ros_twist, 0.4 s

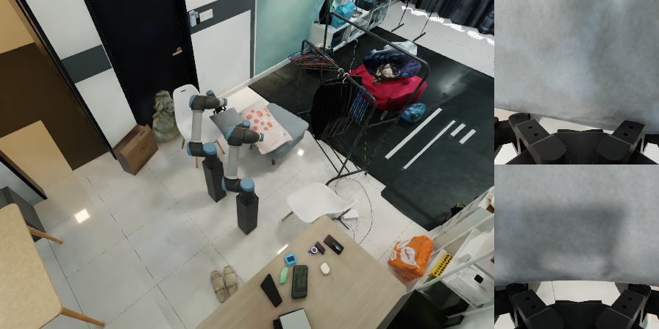R 400 284 622, 4 28 -96, 98 -20 -1, 85. L 477 702 580, 15 -45 -88, -97 9 -21, 85. Camera -817 -1176 2728, 39 45 -80, 75 -66 0

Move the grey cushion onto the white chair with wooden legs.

right_twist: {linear: {x: 0.003, y: -0.049, z: 0.000}, angular: {x: 0.01, y: -0.02, z: -0.04}}
right_gripper: {position: 0.085}
left_twist: {linear: {x: 0.020, y: -0.052, z: 0.000}, angular: {x: 0.00, y: -0.02, z: -0.04}}
left_gripper: {position: 0.085}
